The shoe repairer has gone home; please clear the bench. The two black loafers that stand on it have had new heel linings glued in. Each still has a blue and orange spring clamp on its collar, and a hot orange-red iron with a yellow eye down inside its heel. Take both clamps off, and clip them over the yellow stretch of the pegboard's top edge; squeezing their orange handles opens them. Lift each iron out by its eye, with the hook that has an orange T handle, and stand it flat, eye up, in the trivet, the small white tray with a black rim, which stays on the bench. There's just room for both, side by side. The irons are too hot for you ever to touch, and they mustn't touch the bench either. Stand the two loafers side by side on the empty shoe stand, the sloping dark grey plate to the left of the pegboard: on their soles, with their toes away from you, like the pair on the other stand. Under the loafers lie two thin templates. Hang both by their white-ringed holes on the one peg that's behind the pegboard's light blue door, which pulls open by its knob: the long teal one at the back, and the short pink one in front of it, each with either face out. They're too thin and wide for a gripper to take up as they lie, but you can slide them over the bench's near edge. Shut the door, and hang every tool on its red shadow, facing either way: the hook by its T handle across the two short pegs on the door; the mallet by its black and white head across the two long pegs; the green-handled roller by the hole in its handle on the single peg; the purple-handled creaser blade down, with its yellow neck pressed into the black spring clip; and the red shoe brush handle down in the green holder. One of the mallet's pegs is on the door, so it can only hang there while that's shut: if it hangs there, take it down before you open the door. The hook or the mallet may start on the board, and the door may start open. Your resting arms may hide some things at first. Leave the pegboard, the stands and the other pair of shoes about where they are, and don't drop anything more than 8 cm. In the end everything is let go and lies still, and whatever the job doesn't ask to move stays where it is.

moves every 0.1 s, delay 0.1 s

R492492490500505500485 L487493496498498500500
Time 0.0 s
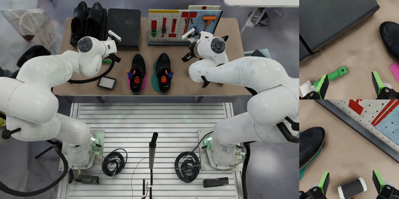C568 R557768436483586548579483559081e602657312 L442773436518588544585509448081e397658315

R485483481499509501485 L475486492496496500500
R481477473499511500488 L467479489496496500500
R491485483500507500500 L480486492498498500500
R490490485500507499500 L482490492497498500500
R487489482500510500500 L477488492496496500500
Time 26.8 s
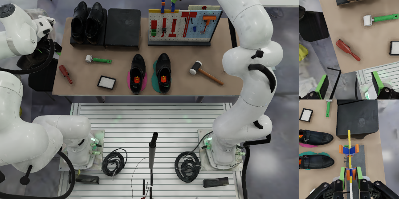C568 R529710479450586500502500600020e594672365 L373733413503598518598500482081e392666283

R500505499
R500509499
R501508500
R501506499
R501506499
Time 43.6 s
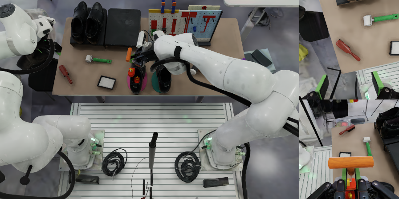C568 R472733404418556513515500599014e594657316 L373733413503598518598500482081e392666283

R468498502
R469500502500503500490
R469498504500503500490
R469498502
R468500503500502500490
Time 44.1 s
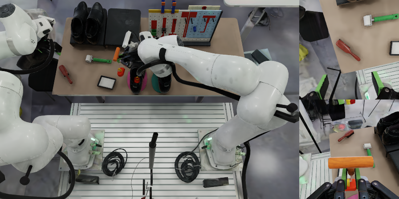C568 R455733403419556516520499598014e587659325 L373733413503598518598500482081e392666283

R468499505500503500490
R469498503
R470505502500503500490
R469507504
R471507503501502500490
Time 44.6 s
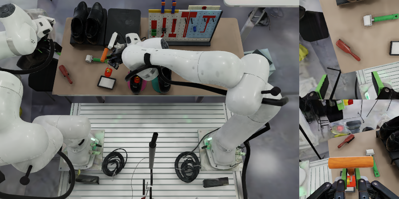C568 R440735404420556520524500597014e577663334 L373733413503598518598500482081e392666283

R475515503
R481518504501502501490
R486514503
R491514503
R495511502
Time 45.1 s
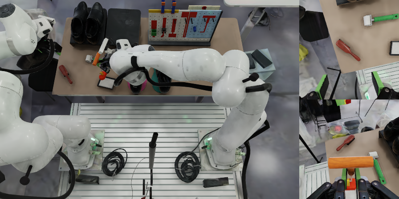C568 R432743404420556522526499597014e569668342 L373733413503598518598500482081e392666283

R495516502
R496510504
R497505502
R499504501
R499508502
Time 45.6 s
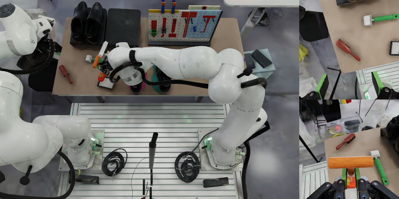C568 R431750403420556522526499597014e566671346 L373733413503598518598500482081e392666283

R498507504
R498505503
R498505501
R498505502
R498503503
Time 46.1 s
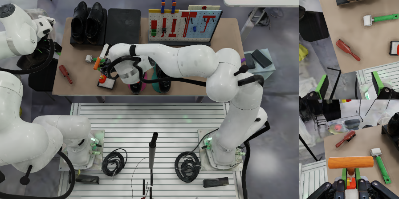C568 R430754404420556522526499597014e565672348 L373733413503598518598500482081e392666283

R499501503
R499498502
R498498501
R498498502
R499498502
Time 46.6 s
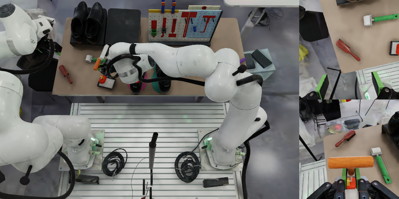C568 R430754404420556522526499597014e564673348 L373733413503598518598500482081e392666283

R499499502
hold
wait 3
R500504500499501499490
R501509500
R501513500
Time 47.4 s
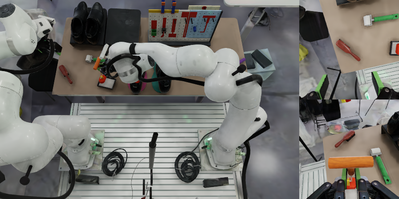C568 R430756404420556522527500596014e564673348 L373733413503598518598500482081e392666283

R501512500
R499505501
R500505500
R500506500
R500508500
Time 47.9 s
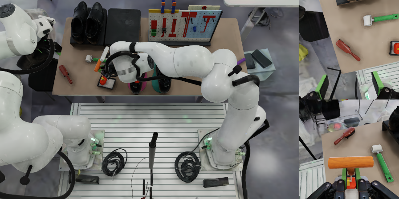C568 R430760404421557522527500596014e562675348 L373733413503598518598500482081e392666283

R500507501
R500507500
R501509499
R500507500
R501504501
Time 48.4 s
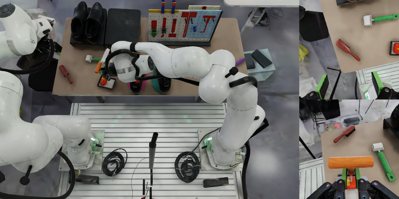C568 R430763404420556522527500596014e560675348 L373733413503598518598500482081e392666283

R501502500
R501502499
hold
hold
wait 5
R502500507
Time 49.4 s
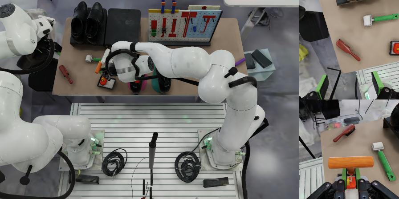C568 R430764404420556522527500596014e560676348 L373733413503598518598500482081e392666283

R504500514
R505496516
R503492513
R502478505
R504468502
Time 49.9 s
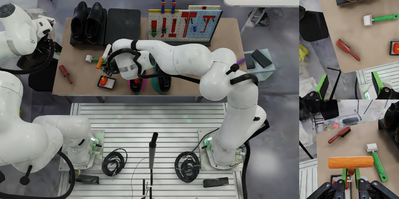C568 R432760411420556522527500596014e564674349 L373733413503598518598500482081e392666283

R521463497500498500490
R537467496500496499490
R542475497499494500490
R536481497499494500490
R531487496499495499490
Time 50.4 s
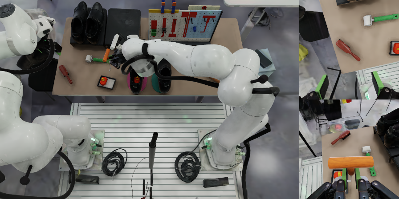C568 R446744411419556517521500598014e577664339 L373733413503598518598500482081e392666283

R522491498500497499490
R524491496500497500490
R529494496500496500490
R538492498499495500490
R526492498499496500490
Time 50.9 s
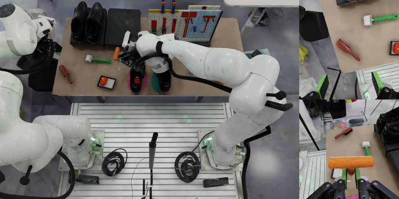C568 R461739410418556512514500599014e586659329 L373733413503598518598500482081e392666283

R524500496500496499490
R529504496500496499490
R540502497500495500490
R527499497500496501490
R517512497500497500490
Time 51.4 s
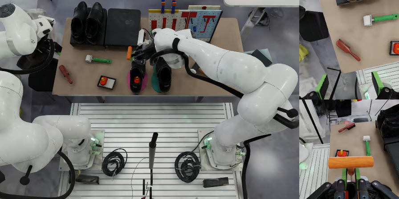C568 R476739410417556506508500600014e592657321 L373733413503598518598500482081e392666283

R513521498
R516523499500498500490
R510512500
R502510500
R499513499
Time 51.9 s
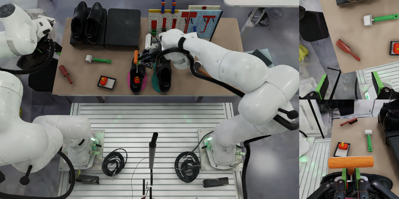C568 R481747409417556504505499600014e592657321 L373733413503598518598500482081e392666283

R499515500
R500512500
R500508500
R500508500
R499508500
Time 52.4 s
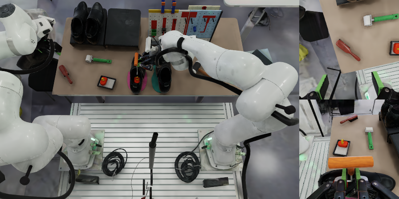C568 R481752409417556504505499600014e591658324 L373733413503598518598500482081e392666283

R499508500
R499507500
R500504500
hold
hold
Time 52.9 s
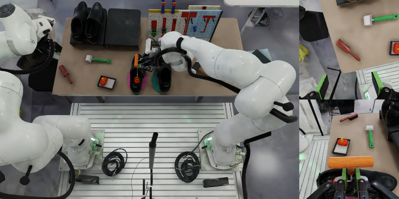C568 R481755409417556504505499600014e590658326 L373733413503598518598500482081e392666283

hold
R499506499
R499511498
R499512496499499499490
R500509496
R499503494
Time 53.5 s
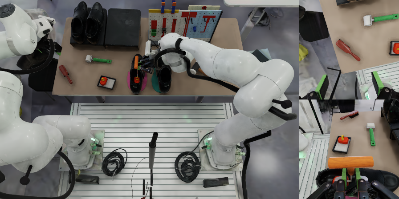C568 R481758408417556504504500600014e590658327 L373733413503598518598500482081e392666283

R499502492
R500500493
R501499493
R501500492
R500500493
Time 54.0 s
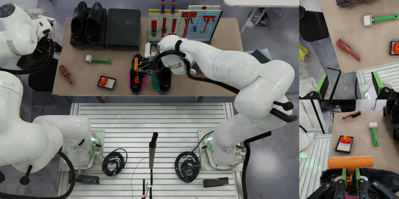C568 R481759405417556503504500600014e590658325 L373733413503598518598500482081e392666283

R500500496
hold
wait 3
R500496500
R500491500
R500486500
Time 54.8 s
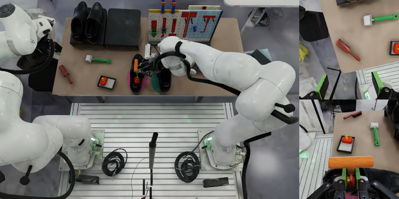C568 R481757404417556504504500600014e591658323 L373733413503598518598500482081e392666283

R500485499
R500482499
R500478500
R500472500
R501469501
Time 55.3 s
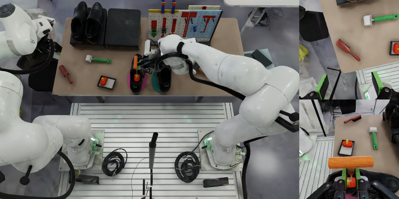C568 R481747403418557504504500600014e593657318 L373733413503598518598500482081e392666283

R500465500
R499464500
R486473500499502500490
R473482500499505500490
R476493500500504500490
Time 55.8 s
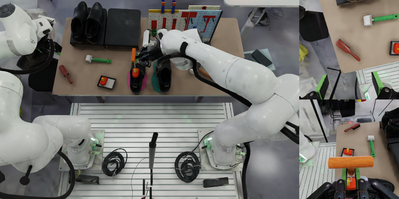C568 R476733403418556506507500600014e595657313 L373733413503598518598500482081e392666283

R474498500500504500490
R472499502500505501490
R468500501501504500490
R468500500500505500490
R468499503499505500490
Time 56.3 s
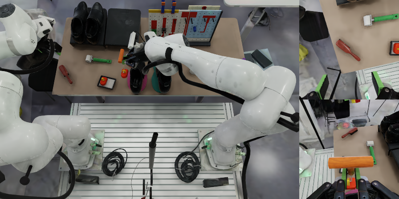C568 R462733402418556512515500599014e589658320 L373733413503598518598500482081e392666283

R470499502500504500490
R470505501500505500490
R470508502500506501490
R470509500501504500490
R476515502501503500490
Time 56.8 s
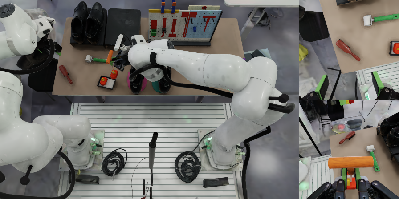C568 R447737401420557519523500597014e582660330 L373733413503598518598500482081e392666283

R482518504500503501490
R487514502
R491514501
R495510502
R494516501500501500490
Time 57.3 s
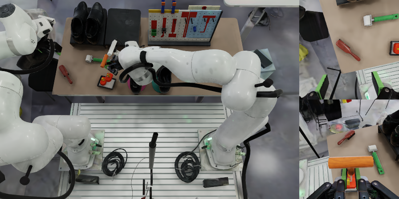C568 R442745401420556521526500597014e575664338 L373733413503598518598500482081e392666283

R495510503
R496505502
R498504501
R499508502
R498507503
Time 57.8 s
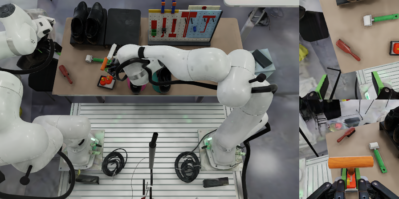C568 R441751401421557521526500596014e573666341 L373733413503598518598500482081e392666283

R497505502
R498505501
R498505503
R498503503
R497500502
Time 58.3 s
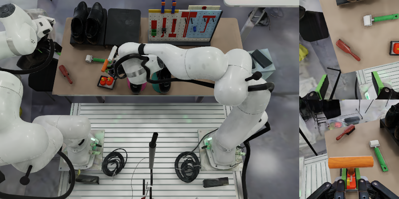C568 R441754401421557522527500596014e571667342 L373733413503598518598500482081e392666283

R498498501
R498498502
R499498502
R498498502
R499499501
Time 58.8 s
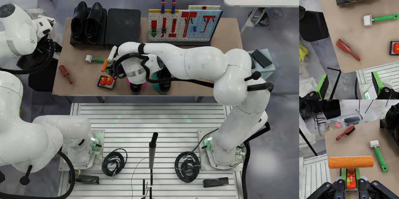C568 R440754401421557522527500596014e571667343 L373733413503598518598500482081e392666283

hold
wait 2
R498504501
R498509501501501501490
R498512501
R499511501
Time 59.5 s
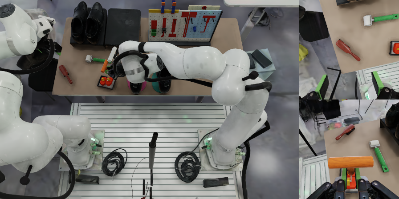C568 R440757401420556523527500596014e569668343 L373733413503598518598500482081e392666283

R500505501
R500506499
R500506500
R500508500
R500507501
